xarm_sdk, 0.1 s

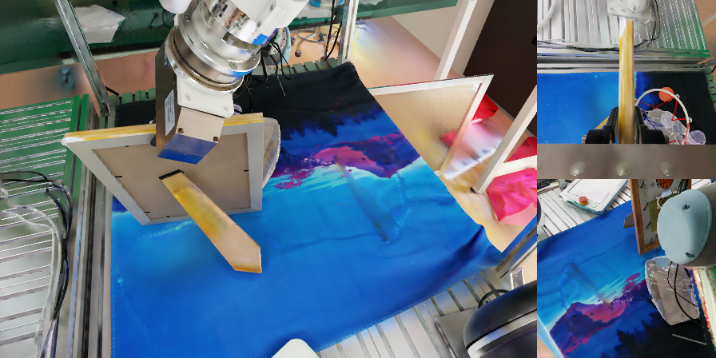R 625 -181 334, -32 -52 -79, -95 13 29, 16. Camera 1030 -135 660, -64 17 -75, 28 96 -2
arm.set_servo_cartesian([625.0, -180.5, 334.3, 159.9, -32.3, -86.9])
arm.set_gripper_position(120)

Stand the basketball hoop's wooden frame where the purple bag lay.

arm.set_servo_cartesian([626.6, -180.0, 329.2, 159.7, -32.3, -86.8])
arm.set_gripper_position(0)
